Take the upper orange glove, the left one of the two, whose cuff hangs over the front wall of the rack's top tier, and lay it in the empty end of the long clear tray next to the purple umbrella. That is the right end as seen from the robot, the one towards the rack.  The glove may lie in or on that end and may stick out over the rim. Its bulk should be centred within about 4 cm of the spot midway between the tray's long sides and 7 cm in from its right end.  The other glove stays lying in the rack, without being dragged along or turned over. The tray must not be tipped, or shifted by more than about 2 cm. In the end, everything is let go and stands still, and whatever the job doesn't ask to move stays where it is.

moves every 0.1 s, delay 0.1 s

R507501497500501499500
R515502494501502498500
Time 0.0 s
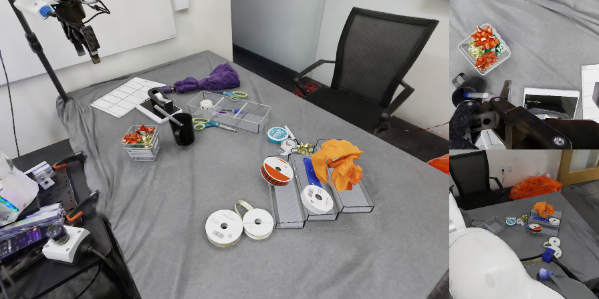C542 R394578441497600502425497566088e322481349

R531504488502504497500
R547506482503505495500
R565509474503506493500
R577511470503507492500
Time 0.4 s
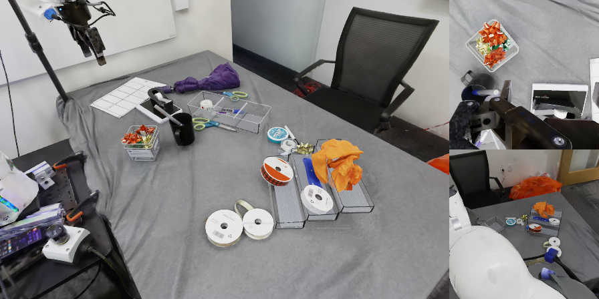C542 R402579438500600504428497569088e323481350

R584512467503508491500
R588513466504508491500
R590513466504508491500
R591512467503508491500
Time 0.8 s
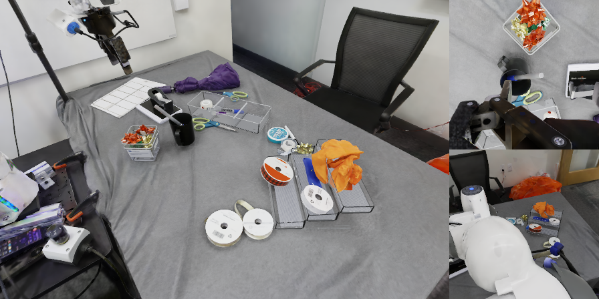C542 R425582428509599509435499576088e328479354

R593511467503508490500
R594511468503508490500
R595511468502508491500
R596511468502508491500
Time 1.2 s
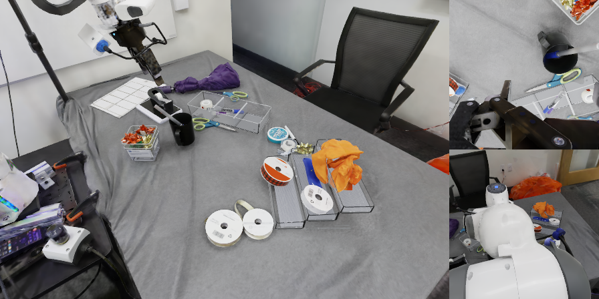C542 R450586417520597513443501583088e339478360

R597511469503508491500
R597512470504509491500
R597513470504509491500
R598514469504509491500
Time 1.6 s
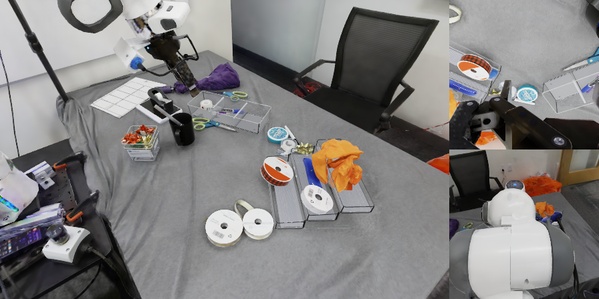C542 R473588407529595513451502587088e352479366

R598515470504509491500
R599516470503509490500
R600518470503508490500
R600520470503508490500
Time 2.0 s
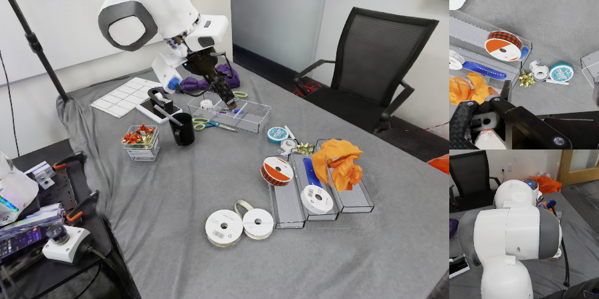C542 R501593396540591514463502593088e372485373

R600522472504508490500
R600524473505509490500
R595526477505508490500
R590527480505507490500
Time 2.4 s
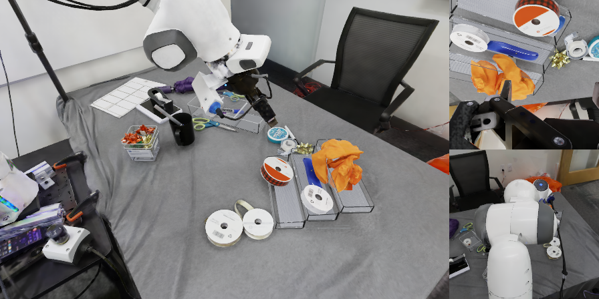C542 R526599386548587512473501596088e390496376

R578527485503505492500
R568525489503503494500
R554519493502501495500
R544514497502500496500
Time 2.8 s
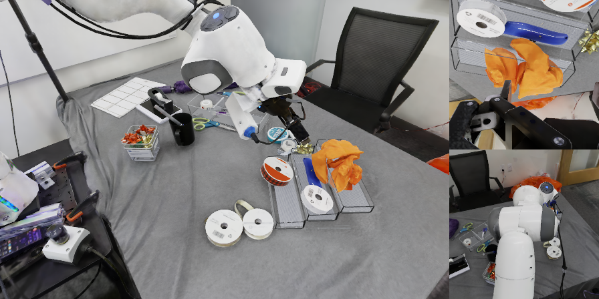C542 R545608380554584511478501598088e404510375

R530507500502500497500
R521501502
R513497503
R509496503
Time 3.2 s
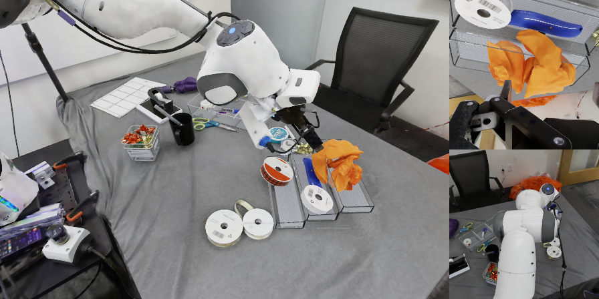C542 R552612378556582510479502598088e409518375

R507496502
R506497502
R505498501
R503499500
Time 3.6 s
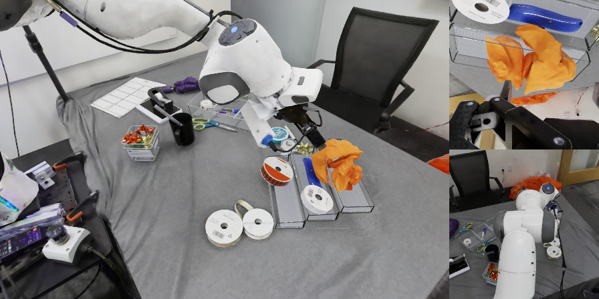C542 R554611379556582511479501598088e410519375

hold
hold
hold
hold
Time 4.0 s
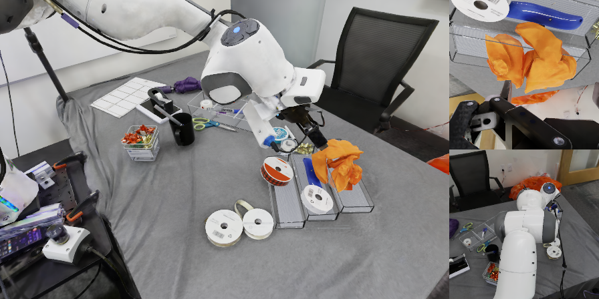C542 R554611379556582512479500598088e410519374

hold
hold
hold
R502507501500500499477
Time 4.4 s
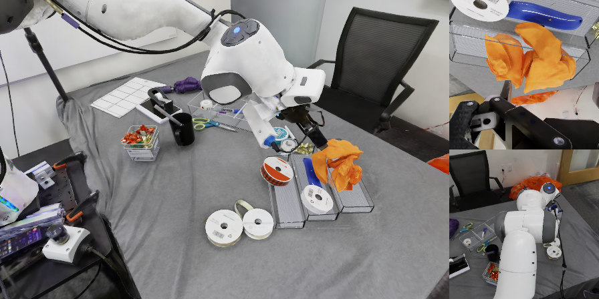C542 R554611379556582512479500598088e410520374

R505513502501500497477
R511526504501499494479
R517536504501499491489
R520542503501500490500
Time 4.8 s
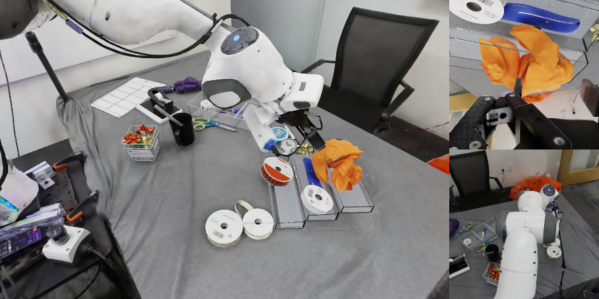C542 R555615381557581515477499597065e412522373

R522544503501501490500
R521536502501501492500
R520526502500501494500
R517517502500501495500
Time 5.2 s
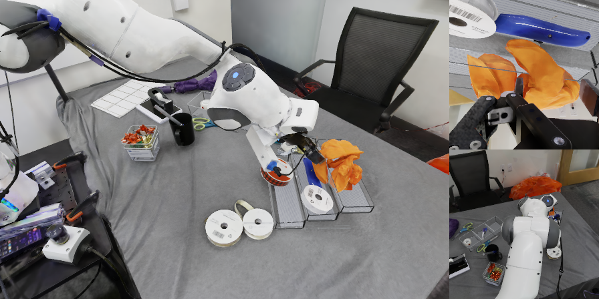C542 R558628382562577516476499597065e417532371

R516510503499501495500
R512505503499501496500
R509501502499501496500
R506499501499501497500
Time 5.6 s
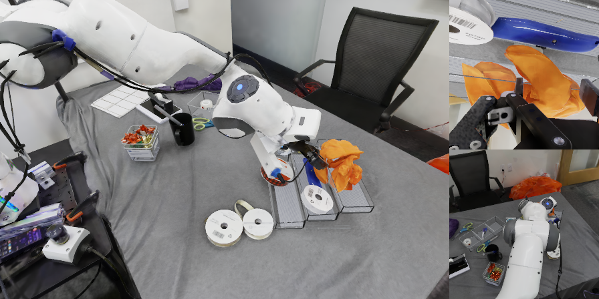C542 R561632382563576516477498597065e418538371

R505498502499500497500
R504498501
R503499501
R502500500
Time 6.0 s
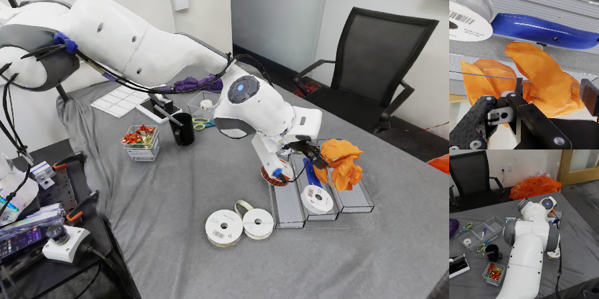C542 R562632382564575516477499597065e419539371

hold
hold
R500500500499500500460
R500499500500500500460
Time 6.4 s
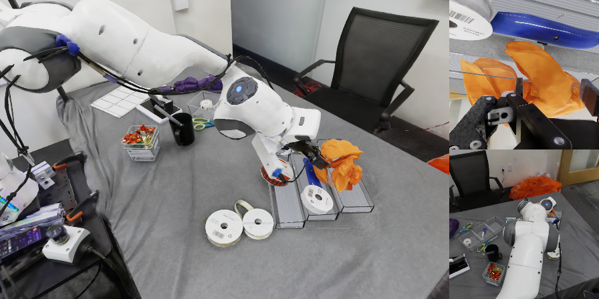C542 R563632382565574516477500597064e419540371

R500499500500500500460
R500500500500500500460
R500500500500500500460
R500500500500500500460
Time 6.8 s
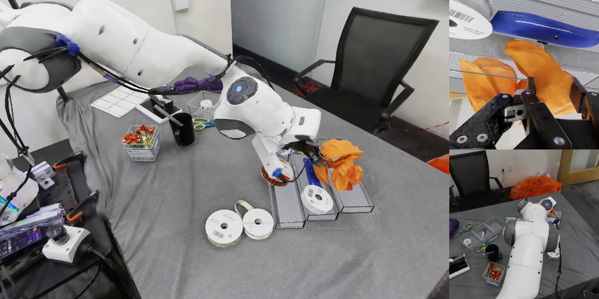C542 R563632382565574516477500597041e419540371

R500500500499500500460
R500500499499500500460
hold
hold
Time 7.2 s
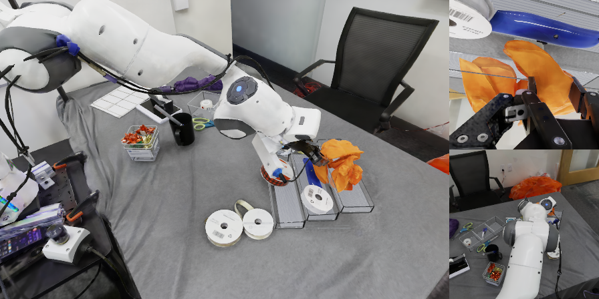C542 R563632382565574516477500597040e419540371

hold
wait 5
R497494499
R494488499
R492477499
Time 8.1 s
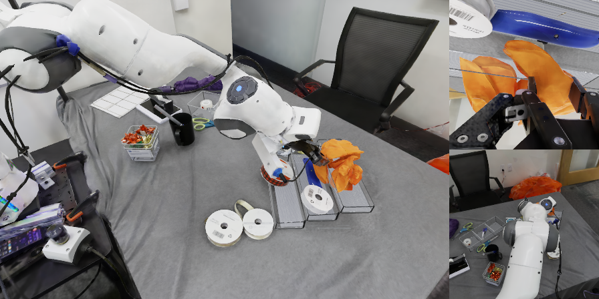C542 R563632382565574516477500597040e419540371

R489467500
R486449501
R484436502
R474428517502496505490
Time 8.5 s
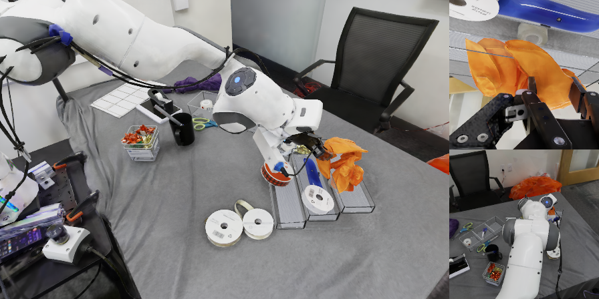C542 R564626381567573515477502597040e418537371

R464426531504491508490
R450443555506485511490
R440461571507480513490
R434483585508477514490
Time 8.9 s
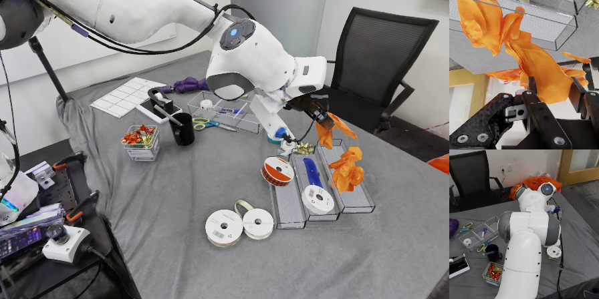C542 R560603391564573522470498595040e412521372

R433497591508474513490
R434503591508474512490
R437504590508473512490
R439505588509474511490
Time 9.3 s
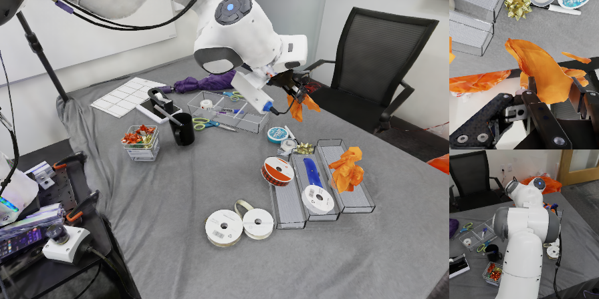C542 R545601418549578540451486586040e407514373

R442504586510474510490
R447508578510476509490
R453512572510477509490
R463518559509481507490
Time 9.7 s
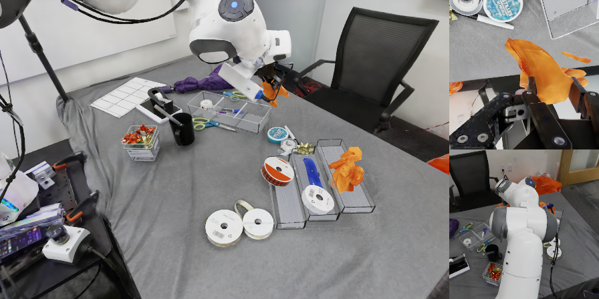C542 R531605442530579554434476571040e407514375

R472520550509483506490
R482518538508488504490
R488514530507492502490
R493505522506494501490
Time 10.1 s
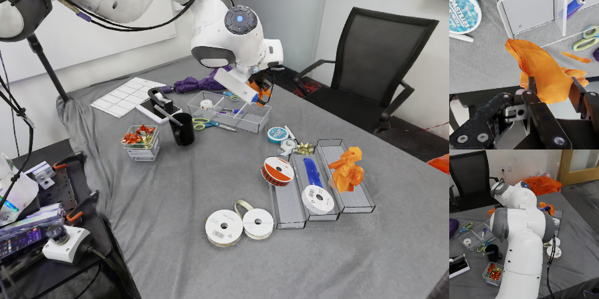C542 R523613454518578560428469562039e409518377

R495497518505495500490
R496491515505496500490
R496489514505497500490
R495490513505497500490
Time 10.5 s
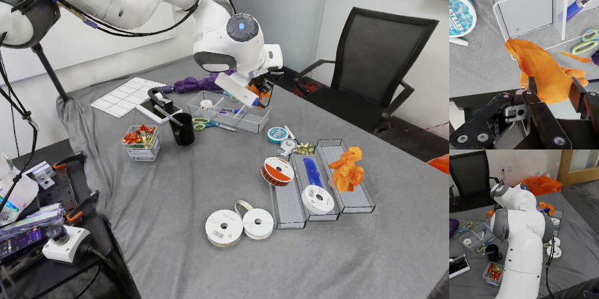C542 R523616456517578561427468560039e410520377

R494491513505497501490
R494493511504497501490
R496495507502497501490
R498497503
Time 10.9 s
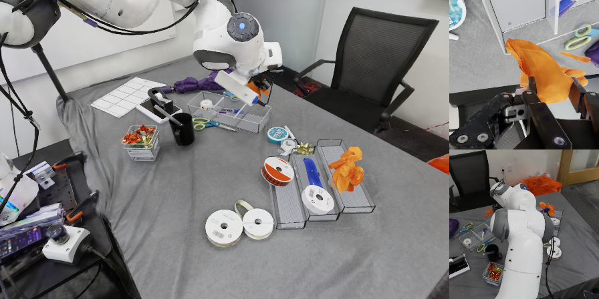C542 R522614459515576564426466558039e410520377

hold
hold
hold
hold
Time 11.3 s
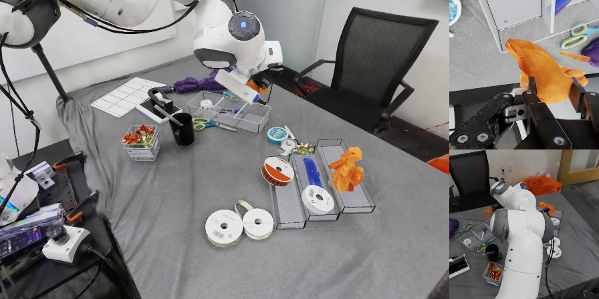C542 R521613459514575564425465556039e410520377

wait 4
R499508497
R499514496
R498528494
R498539494
R500542495
R501541497
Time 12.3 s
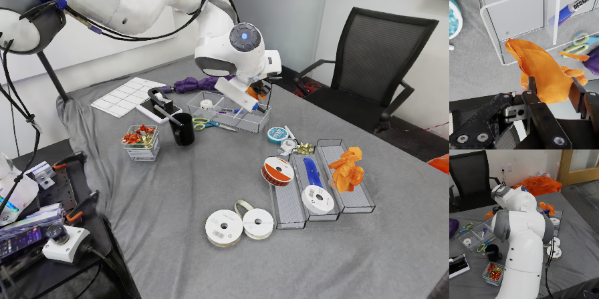C542 R520621458512576564425465556039e412523377

R503532499500502498490
R505523501501502497490
R506516503501502497490
R505513503501502497490
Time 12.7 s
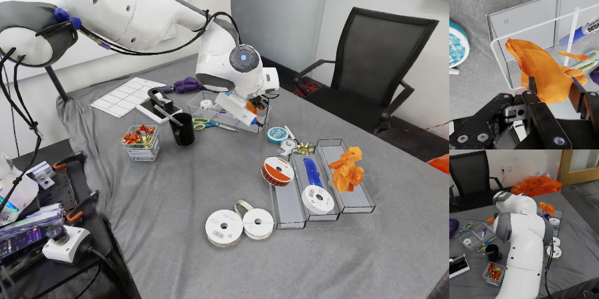C542 R519631457512576564425465556039e414528377

R505508503501502498490
R504507503
R503506503
R502506503
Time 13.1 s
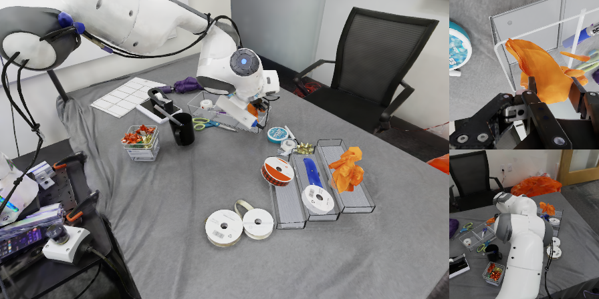C542 R520633457512576564425465556039e415530377

R502506504
R501506504
R501505503
R500505502
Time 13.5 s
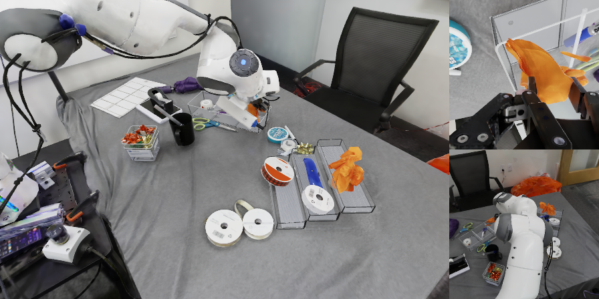C542 R520633457513575564425465556039e415530377

R499505500
R499504500
R498503500
R498503500
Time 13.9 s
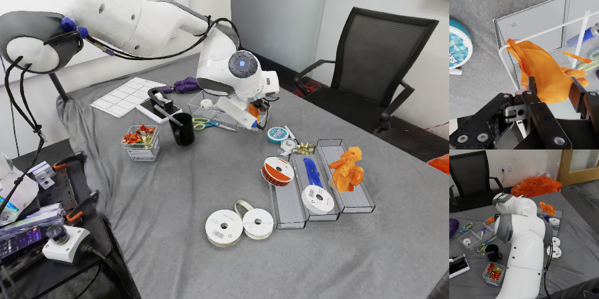C542 R521634457515575565425466557039e415531377

R498503500
R497503500
R497503500
R497502501
R497502501
R497502501
R497502500
R497502500499499500526
R497502500499499500526
R497502500499499500526
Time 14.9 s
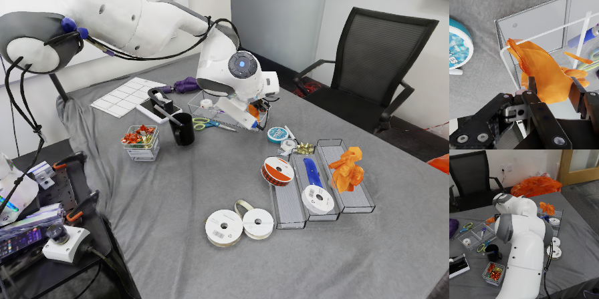C542 R521634457515575565425466557042e415531377

R498500500500500500521
R502493498500501500512
R503489498
R503489498
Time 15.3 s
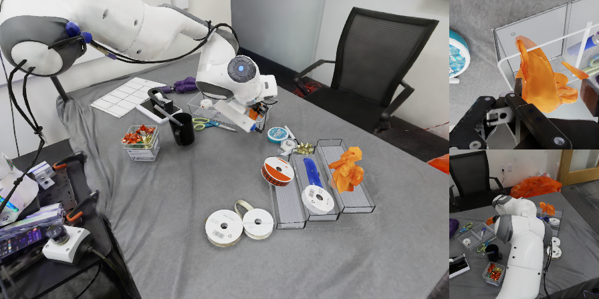C542 R520637458514575564425466557066e416532377

R502490498
R501493498
R499496498
R498500498
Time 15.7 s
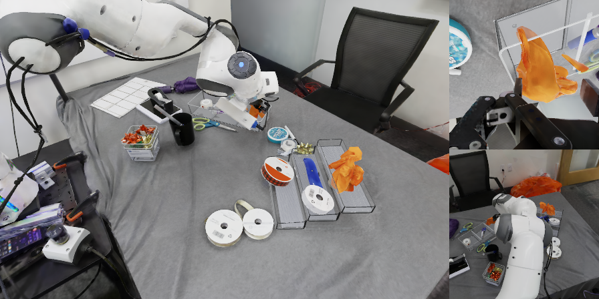C542 R521634458515575564425467557066e415531377

R497501499
R497502499
R496494497500499501522
R496487494500499501522
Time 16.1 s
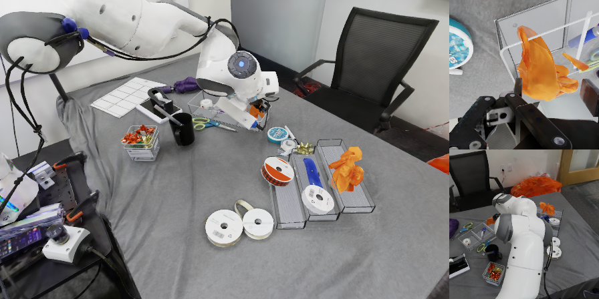C542 R521634458515575564425466557067e415531377

R495470488500499501520
R493456484500499501510
R491448481
R489447481
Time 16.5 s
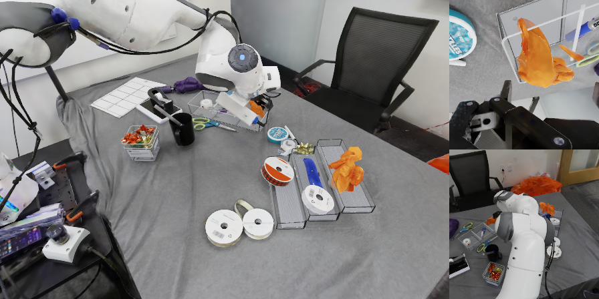C542 R521629455515575565425466557088e414528376

R488457484
R488468488
R490483493
R492493498
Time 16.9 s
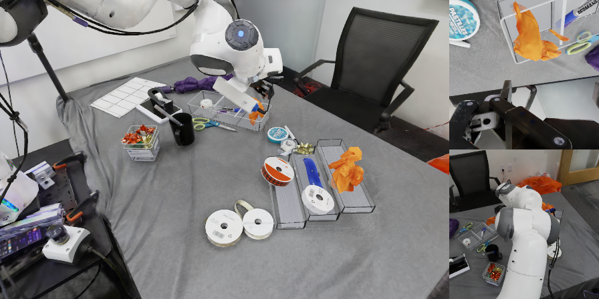C542 R520613450515575564425466557088e409517372

R494499500
R496501501
R497500501
R499498501
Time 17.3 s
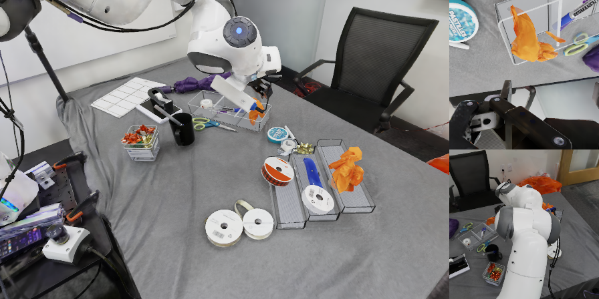C542 R519613449515575564425466557088e408515372

R499498501
R499498501
R499498501
hold
hold
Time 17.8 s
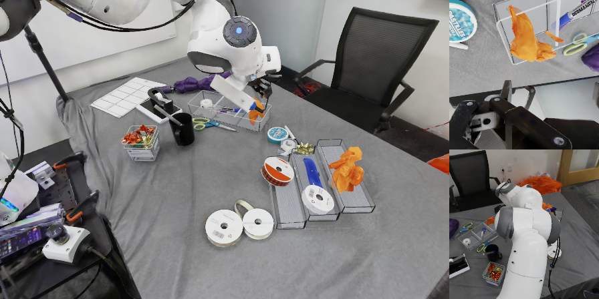C542 R519613450514575564425465557088e408515372

hold
hold
hold
hold
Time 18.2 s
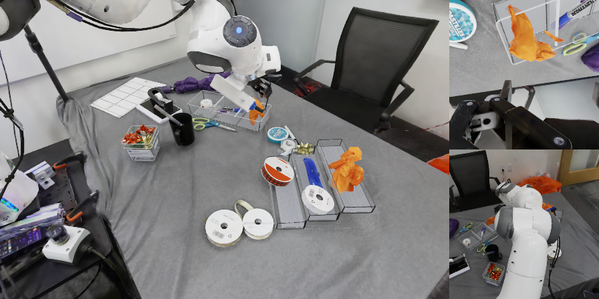C542 R518612450514575564425465557088e408515372

hold
hold
hold
hold
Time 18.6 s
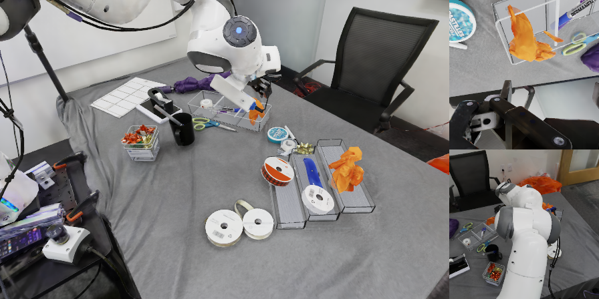C542 R518612450514575565425465557088e408515372

hold
hold
hold
hold
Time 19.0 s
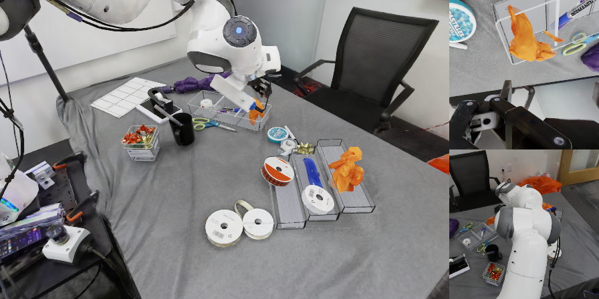C542 R518612450514575565425465557088e408515372

done
